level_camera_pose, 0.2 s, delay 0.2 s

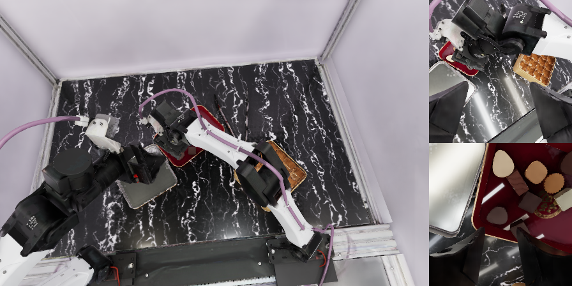R -134 847 365, -34 92 21, 52 0 85, 47. L -172 584 239, 47 40 79, 87 -37 -33, 87. Camera 915, -1 91 42, 100 1 0
R466712341466592521552500585047 L457646310547540579587463467087

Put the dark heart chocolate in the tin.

R465715341466592521552500585046
